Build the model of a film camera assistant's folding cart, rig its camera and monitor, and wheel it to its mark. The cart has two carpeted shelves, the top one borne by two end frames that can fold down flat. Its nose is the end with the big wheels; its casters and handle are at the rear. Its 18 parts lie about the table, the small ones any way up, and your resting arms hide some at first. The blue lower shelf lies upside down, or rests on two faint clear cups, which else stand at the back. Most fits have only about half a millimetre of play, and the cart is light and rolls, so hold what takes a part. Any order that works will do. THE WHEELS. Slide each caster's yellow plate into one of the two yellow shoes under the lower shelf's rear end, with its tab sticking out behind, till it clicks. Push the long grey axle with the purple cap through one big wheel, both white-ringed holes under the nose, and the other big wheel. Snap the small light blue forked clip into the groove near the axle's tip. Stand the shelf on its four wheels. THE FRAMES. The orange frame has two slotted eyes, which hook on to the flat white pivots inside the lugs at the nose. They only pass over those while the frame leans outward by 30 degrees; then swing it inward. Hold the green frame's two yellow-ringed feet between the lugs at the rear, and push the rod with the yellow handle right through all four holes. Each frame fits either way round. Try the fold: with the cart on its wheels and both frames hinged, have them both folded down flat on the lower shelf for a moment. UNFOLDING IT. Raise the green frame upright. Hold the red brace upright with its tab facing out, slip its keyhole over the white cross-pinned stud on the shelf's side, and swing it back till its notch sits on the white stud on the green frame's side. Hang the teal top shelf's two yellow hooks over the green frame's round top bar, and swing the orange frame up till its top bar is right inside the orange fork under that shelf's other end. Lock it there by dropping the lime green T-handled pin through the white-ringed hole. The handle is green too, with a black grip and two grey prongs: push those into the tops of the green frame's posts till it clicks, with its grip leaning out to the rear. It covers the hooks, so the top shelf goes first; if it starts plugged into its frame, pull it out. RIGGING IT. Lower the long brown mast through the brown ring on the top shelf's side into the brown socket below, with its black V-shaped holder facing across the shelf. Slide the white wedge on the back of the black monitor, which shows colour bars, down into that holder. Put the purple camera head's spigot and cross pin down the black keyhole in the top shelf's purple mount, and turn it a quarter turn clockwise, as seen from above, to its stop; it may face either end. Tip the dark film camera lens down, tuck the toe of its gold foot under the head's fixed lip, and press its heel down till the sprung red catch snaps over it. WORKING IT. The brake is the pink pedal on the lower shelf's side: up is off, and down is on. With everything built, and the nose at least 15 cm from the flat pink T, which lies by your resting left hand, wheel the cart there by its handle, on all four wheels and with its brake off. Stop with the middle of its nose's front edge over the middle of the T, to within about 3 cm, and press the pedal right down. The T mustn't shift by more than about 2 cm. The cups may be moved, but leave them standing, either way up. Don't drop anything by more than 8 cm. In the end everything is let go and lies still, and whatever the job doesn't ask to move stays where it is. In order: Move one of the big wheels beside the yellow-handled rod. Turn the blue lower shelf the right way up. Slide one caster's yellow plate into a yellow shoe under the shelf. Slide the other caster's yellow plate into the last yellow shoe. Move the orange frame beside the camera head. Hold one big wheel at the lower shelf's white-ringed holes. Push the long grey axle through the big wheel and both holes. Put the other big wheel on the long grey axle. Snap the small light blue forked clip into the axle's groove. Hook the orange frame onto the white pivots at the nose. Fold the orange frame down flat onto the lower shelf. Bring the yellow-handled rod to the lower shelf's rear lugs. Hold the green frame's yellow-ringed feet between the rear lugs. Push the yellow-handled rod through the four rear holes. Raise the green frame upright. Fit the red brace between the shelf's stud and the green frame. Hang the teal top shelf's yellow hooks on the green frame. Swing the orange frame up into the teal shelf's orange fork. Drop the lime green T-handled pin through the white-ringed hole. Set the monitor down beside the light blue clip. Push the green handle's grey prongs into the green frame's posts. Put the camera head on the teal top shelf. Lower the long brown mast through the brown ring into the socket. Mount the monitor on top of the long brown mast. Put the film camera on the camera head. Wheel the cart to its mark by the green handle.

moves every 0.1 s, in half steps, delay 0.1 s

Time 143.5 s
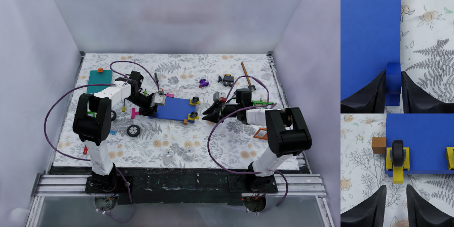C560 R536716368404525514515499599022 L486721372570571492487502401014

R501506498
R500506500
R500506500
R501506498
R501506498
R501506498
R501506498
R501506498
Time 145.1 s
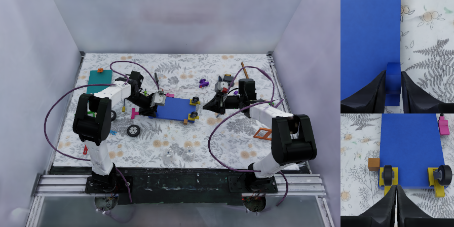C560 R532695374405526515514493599000 L486721372570571492487502401014

R435464548479504458500
R449510541473508456500
R452530545475508452500
R452524547483508449500
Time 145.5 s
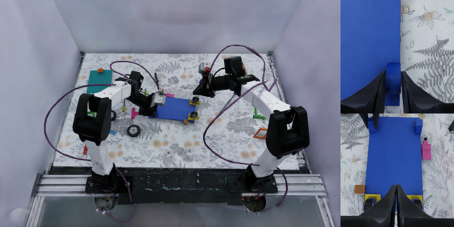C560 R521689383410542513513498599000 L486721372570571492487502401014

R455512544489504454500
R455516544492504453500
R458524543490502452500
R459526543492502453500
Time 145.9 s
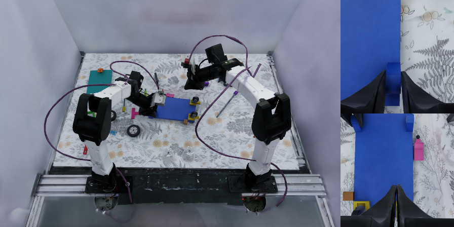C560 R512690392420559512515500599000 L486721372570571492487502401014

R459544539493500456500
R468558530491500459500
R468566530493500460500
R481548518496500470500
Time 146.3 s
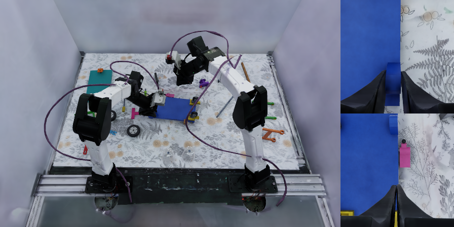C560 R504698401431572510515501599000 L486721372570571492487502401014

R491552507497500477500
R501550494498498484500
R497544501504498491500
R492550503503496493500
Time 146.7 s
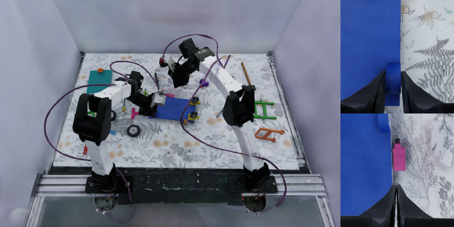C560 R503706402437578508516503599000 L486721372570571492487502401014

R489542506506496496500
R484522511509496500500
R483522508507496499500
R484518506507496499500
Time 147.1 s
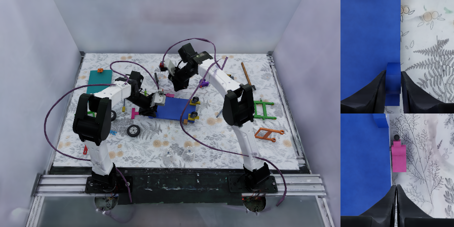C560 R503712402438578507516504599000 L486721372570571492487502401014

R485520504507496499500
R486526503505496498500
R487528501503496497500
R485522504505496498500
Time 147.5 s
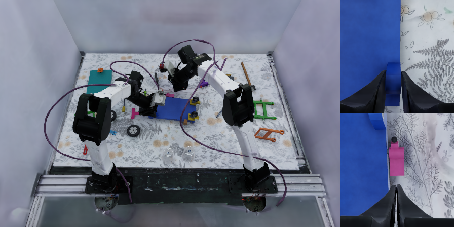C560 R503714403438578508516503599000 L486721372570571492487502401014

R486520503505496498500
R489518500503496497500
R490516498502496496500
R490510498503496497500
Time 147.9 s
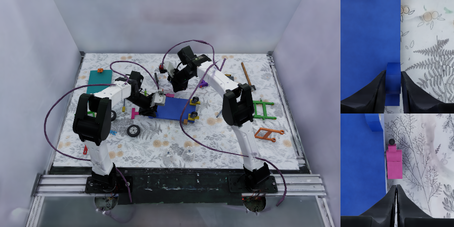C560 R502715404438578509516502599000 L486721372570571492487502401014

R490510498503496497500
R490506498503496497500
R492506499
R494506499
